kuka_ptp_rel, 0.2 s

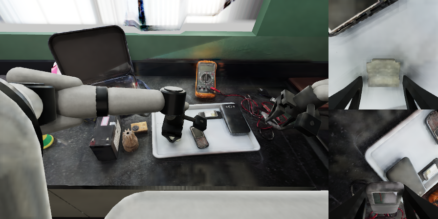R joints -46 92 -51 -112 -23 -51 -45, 382 -288 134, 5 32 -95, 47 83 31, 44. L joints -56 30 -78 -111 -13 60 -63, 423 21 15, 0 -1 -100, -98 21 0, 52. Torso joints 688. Base. Camera 66 59 523, 69 -1 -72, 0 -100 1

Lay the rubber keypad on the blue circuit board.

R: GRIP(39.0)
L: PTP_REL {A1 0.00, A2 0.00, A3 0.00, A4 0.00, A5 0.00, A6 0.00, A7 0.05}
L: GRIP(47.0)
